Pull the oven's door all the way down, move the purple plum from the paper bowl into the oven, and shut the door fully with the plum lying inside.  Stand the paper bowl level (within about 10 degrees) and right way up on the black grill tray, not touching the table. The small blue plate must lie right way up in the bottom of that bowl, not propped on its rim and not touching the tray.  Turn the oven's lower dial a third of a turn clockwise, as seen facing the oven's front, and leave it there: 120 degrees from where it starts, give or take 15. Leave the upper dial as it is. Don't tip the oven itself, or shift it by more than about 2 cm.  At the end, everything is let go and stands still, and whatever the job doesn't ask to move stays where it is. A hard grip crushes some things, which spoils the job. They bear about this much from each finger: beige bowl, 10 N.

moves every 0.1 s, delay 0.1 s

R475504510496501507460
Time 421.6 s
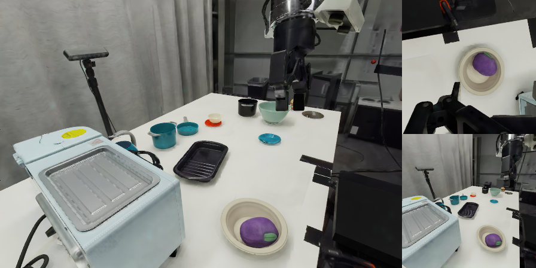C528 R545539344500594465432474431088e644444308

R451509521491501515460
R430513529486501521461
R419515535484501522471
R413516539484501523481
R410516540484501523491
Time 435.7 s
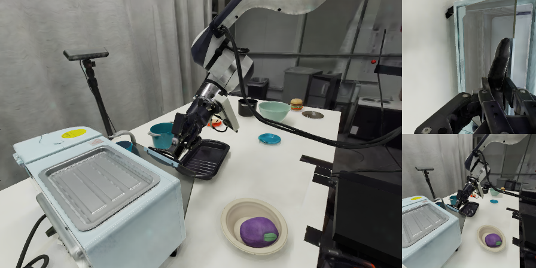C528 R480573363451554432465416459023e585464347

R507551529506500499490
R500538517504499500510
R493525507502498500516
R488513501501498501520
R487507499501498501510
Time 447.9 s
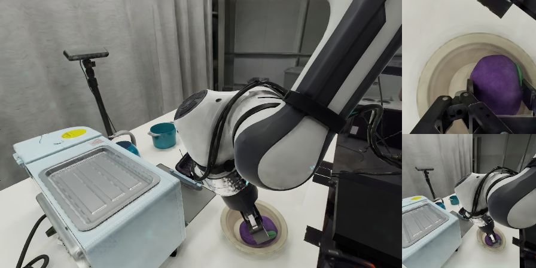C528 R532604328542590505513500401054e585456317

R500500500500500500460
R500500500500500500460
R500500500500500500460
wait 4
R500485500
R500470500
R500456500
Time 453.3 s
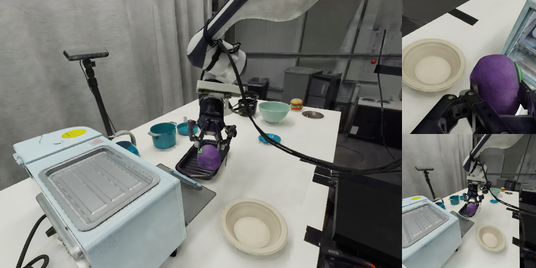C528 R502575362489554416402482501049e578471348

R452514507479534495490
R449518505479534496490
R448523502479534497490
R448525499479535496490
R452523490483528496490
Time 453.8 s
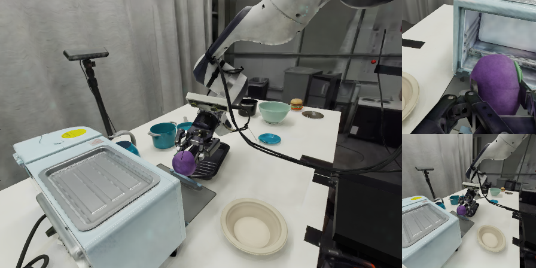C528 R485580361459533415409491541049e574478353

R456519483488521496490
R460512474493514496490
R461508468496510496490
R464507466498508496490
R466507466498507496490
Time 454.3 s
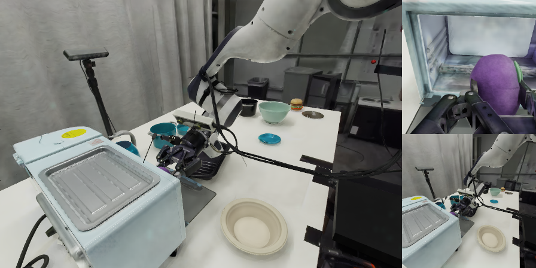C528 R469585350445523420417497556049e570483351

R470509471498506496490
R472510476498506496490
R476513484498507496490
R478515490498507496490
R481517494498507497490
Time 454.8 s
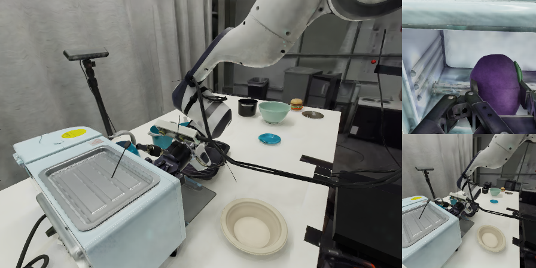C528 R459586335445523420417497556049e566484346

R482518496498506497490
R486515500499506497490
R489512504499506497490
R492509508499506497530
R494506510499506497530
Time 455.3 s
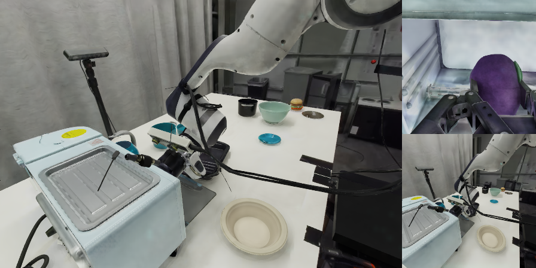C528 R456590331445523420417497556049e564486345

R494506510499506497530
R495506510499506497522
R496505507499505497513
R498503505498504498500
R500501503499502499500
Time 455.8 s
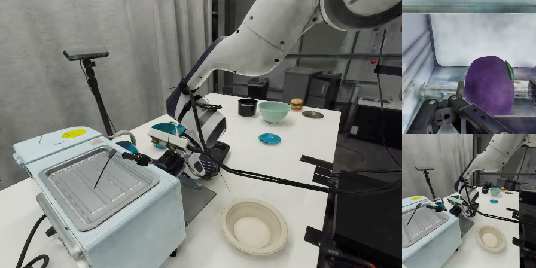C528 R454591333442524422419499559079e564487345

R501500501
hold
hold
hold
hold
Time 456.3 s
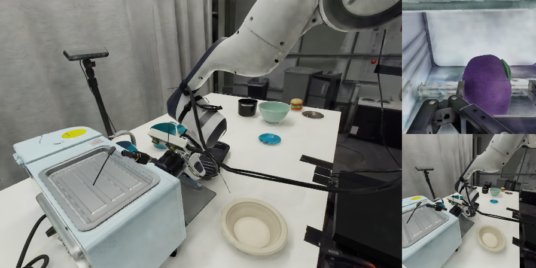C528 R454591334441524423420500560079e564487346

hold
R510498511
R518496522
R527494532
R534491536
R541488539
R545486541
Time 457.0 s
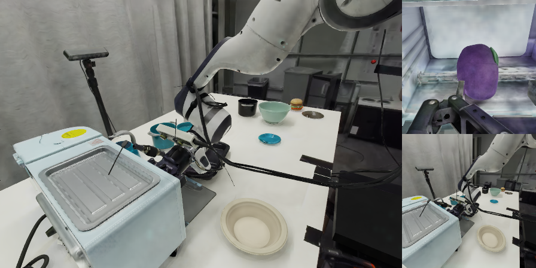C528 R458592344440524424422501562079e566487349

R550486545500497501500
R552486548500497501500
R540488532500497501500
R527491514501496501500
R515493498501496501500
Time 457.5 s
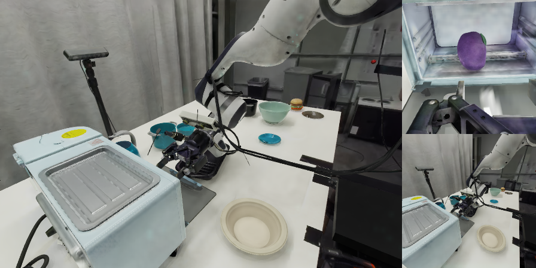C528 R472589363439524425423502564079e571485356

R509495490502495501500e504493499
R508495489502495501500
R508495491502496501500
R507495496501497501500
R506496499
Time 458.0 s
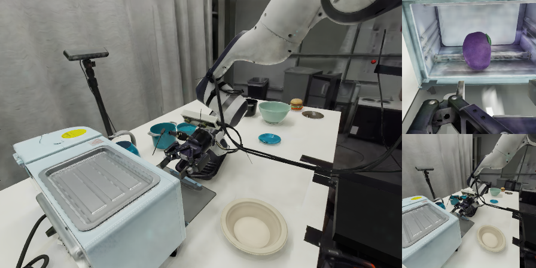C528 R474588361441524423421501561079e572484357

R504498500
R503499501
hold
hold
hold
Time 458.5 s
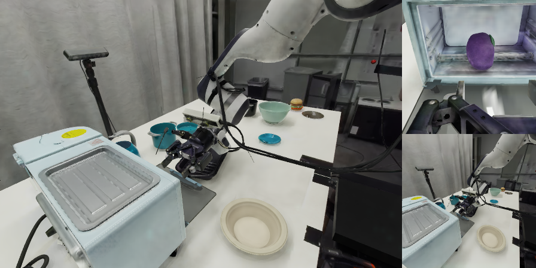C528 R476587361442524422420500560079e573483357

hold
hold
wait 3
R514503502505500496460
R528506504510500493460
R536506505512501491460
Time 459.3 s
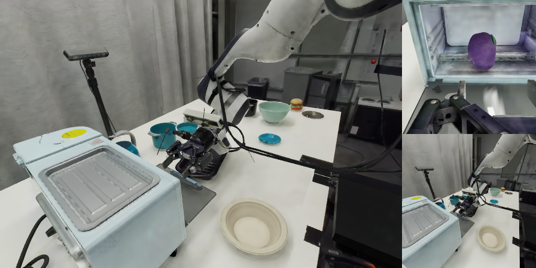C528 R477588361443526422420501559071e574482356

R543504505515502489460
R546503504517502488460
R544502501517501489460
R545505500517501489464
R546510501516501489474
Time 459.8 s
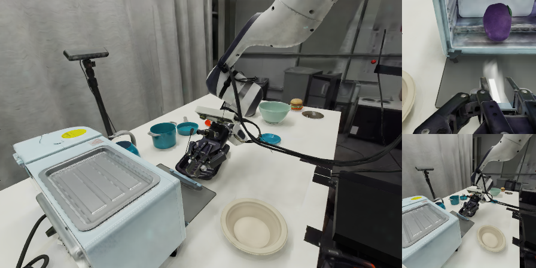C528 R492591364447545428420501559022e579472352

R538510501513501491484
R532518502509501494494
R528527503506501497500
R521525504504501498500
R517530503503501499500
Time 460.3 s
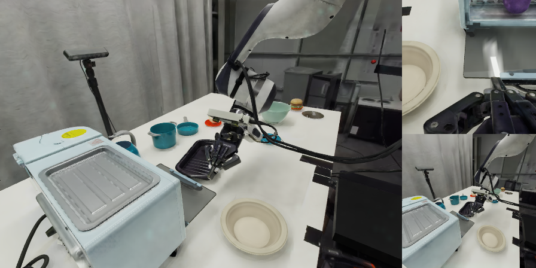C528 R505597365452557433420501559001e582467348

R513534504
R501530497
R491524491502503500500
R481516484502503501500
R475511480502503501500
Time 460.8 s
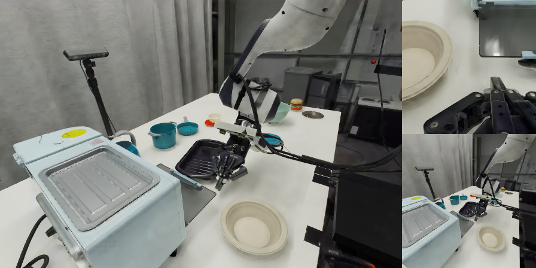C528 R509606362453557433419502559001e580469349

R476504481502502500500
R479499484502502500500
R485489492502503500500
R488479498502504499500
R490466501502505499500
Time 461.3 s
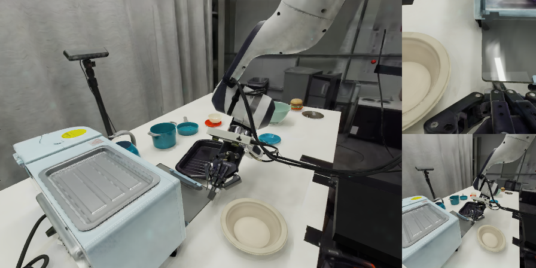C528 R503606354454557432418501557001e578469346

R491456499502505499500
R490446492501504499500
R489440485501503498500
R484440477501503498500
R480442470502503497500
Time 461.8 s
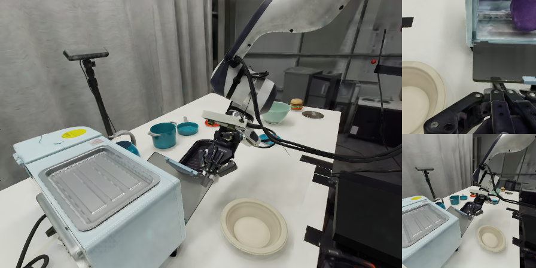C528 R498590353451556433419499559001e584462341

R478451465502503497500
R476459463502502497500
R479472466501502497500
R482482472501503498500
R487491482501503498500
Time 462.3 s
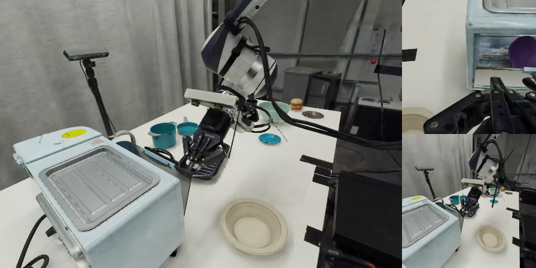C528 R489574339452557433418499558001e592454333

R489496487501504498500
R489497490500504498500
R488497490500505499500
R489496493500505499500
R488496494500505499500
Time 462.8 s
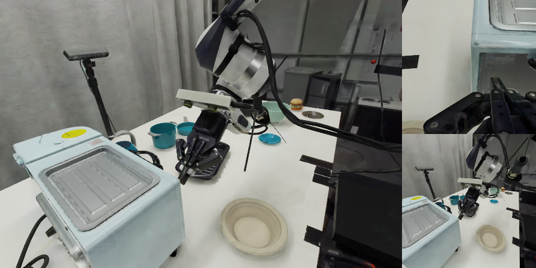C528 R487573334454558433418500557001e592454331

R488496495500505499500
R487495495500505500500
R486495494500505500500
R485495494499505500500
R486495496499505500500
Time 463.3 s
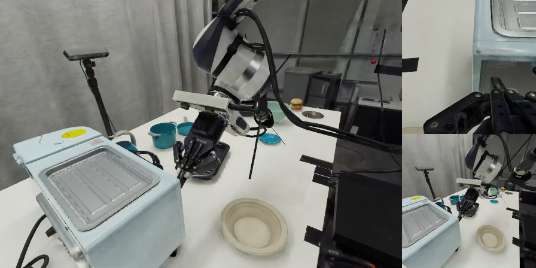C528 R485573331454559434418500557001e592454330

R487495499500505500500
R489496501500505500500
R489496501500505500500
R490496501500505499500
R490496501500505499500
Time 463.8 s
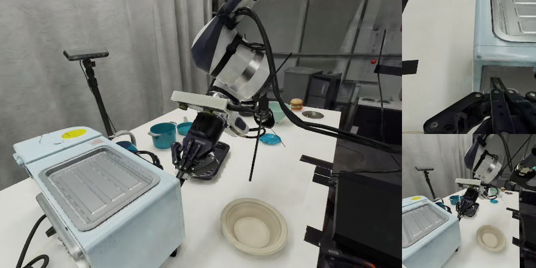C528 R484573330453559434418500557001e591454330

R492496501500504500500
R494497500
R496497499
R497498498
R498498497
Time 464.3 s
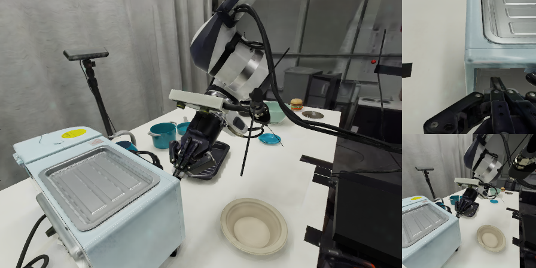C528 R483572331451559436421500561001e592454329

R498498497
R509495511
R520492526
R526488541499500501520
R531486550498499501520
R527483556497499502518
R520481558496499503508
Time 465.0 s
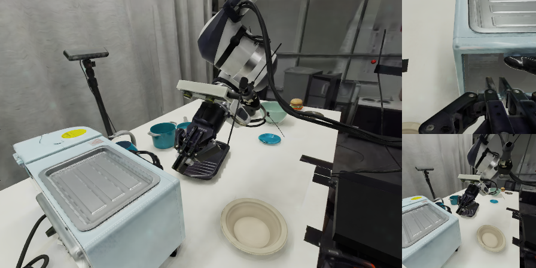C528 R486568342448558437423499564017e594453331

R507483558496499505500
R497488557496500506500
R484500555495500506500
R474511553494500507500
R462522549494501508500
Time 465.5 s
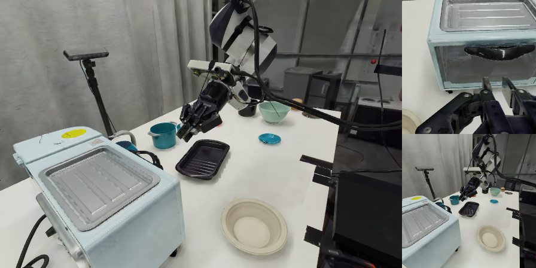C528 R485559363440550437427497568021e594455338

R455529547493502509500
R451535540494502509500
R449539534494502510500
R450541525494501509500
R452543519495500508500
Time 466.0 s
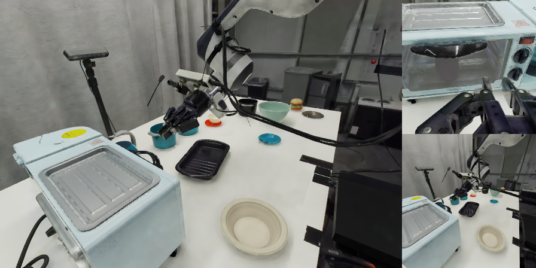C528 R468566376432539439432496573021e581468347

R454544513496500508500
R455544510496500508500
R456544507497500507500
R457545507497501507500
R471536509499501505500
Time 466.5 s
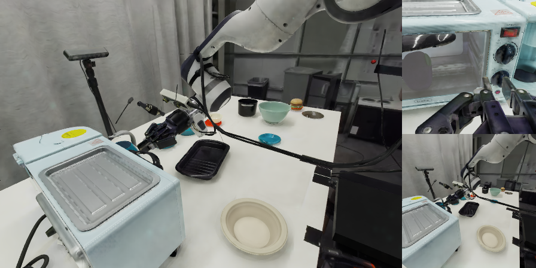C528 R450578376428531438434496575021e570484353

R484526511500500504500
R494517513501500503500
R499510514
R502508513
R504509511
